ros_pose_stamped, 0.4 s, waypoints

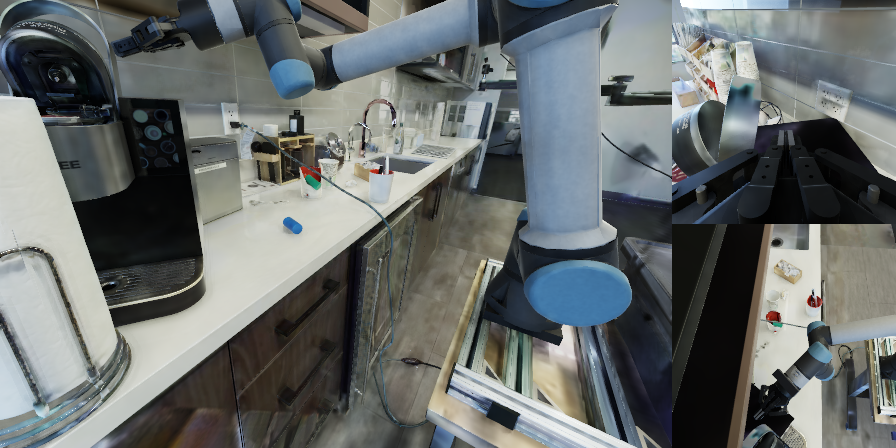R 701 366 405, 65 68 -34, 72 -69 0, 1. Camera 108 650 334, 46 -79 -40, -85 -52 5
pose: {position: {x: 0.7005, y: 0.3664, z: 0.4048}, orientation: {x: -0.755, y: -0.321, z: -0.527, w: 0.224}}
gripper: {position: 0.0014}

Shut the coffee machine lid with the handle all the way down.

pose: {position: {x: 0.7210, y: 0.3866, z: 0.4009}, orientation: {x: -0.752, y: -0.325, z: -0.527, w: 0.226}}
gripper: {position: 0.0003}
